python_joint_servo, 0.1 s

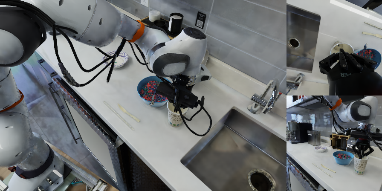R joints -32 9 -8 -119 2 127 -42, 431 -362 95, -3 1 -100, 0 100 1, 3. Camera -76 -512 741, 57 35 -74, 52 -85 0
arm.servo_j([-0.558, 0.151, -0.145, -2.078, 0.030, 2.212, -0.737])
arm.gripper.move(0.003)

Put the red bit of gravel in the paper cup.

arm.servo_j([-0.559, 0.153, -0.144, -2.115, 0.032, 2.279, -0.757])
arm.gripper.move(0.000)
